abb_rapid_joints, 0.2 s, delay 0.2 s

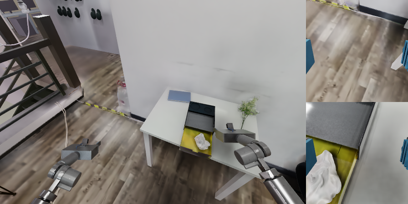R joints 115 -87 72 77 -7 -54 -158, 523 -381 181, 75 -2 -66, -1 -100 1, 74. L joints -78 -88 105 -101 20 42 -22, 470 387 120, 76 2 -65, -1 -100 -4, 74. Torso joints 277. Base. Camera 59 1 831, 74 3 -68, 1 -100 -2
T_ROB_R: MoveAbsJ [114.5,-86.9,72.1,77.5,-6.6,-54.1,-158.5], vmax, fine, tool0;
T_ROB_R: g_MoveTo 74.0;
T_ROB_L: MoveAbsJ [-78.1,-87.8,104.7,-100.7,19.7,42.4,-21.9], vmax, fine, tool0;
T_ROB_L: g_MoveTo 74.0;
Set_torso [277.0];
Set_base [0.0,0.0,0.0];

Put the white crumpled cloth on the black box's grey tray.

Set_base [18.8,0.0,2.2];
